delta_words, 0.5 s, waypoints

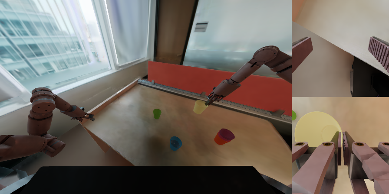R 436 385 429, -12 97 20, 99 13 -3, 3. L -435 513 383, 2 96 29, 100 -2 1, 81. Base. Camera 675, 0 61 79, 100 0 0

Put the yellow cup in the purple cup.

R right 25 down 10 near 10 tipaway 0 close 3 L left 1 tipaway 0 B500500502
